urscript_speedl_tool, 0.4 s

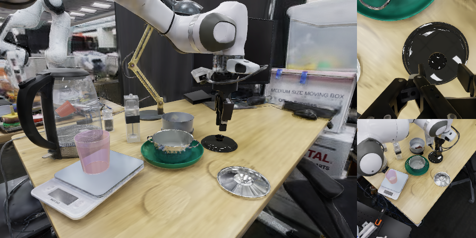R 144 219 591, 0 100 0, -1 0 100, 49. Camera 290, 1 32 95, 100 -3 0

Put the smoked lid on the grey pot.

speedl(in_tool([0.003, 0.001, 0.048, 0.00, 0.00, 0.00]), a=5)
rq_move(114)
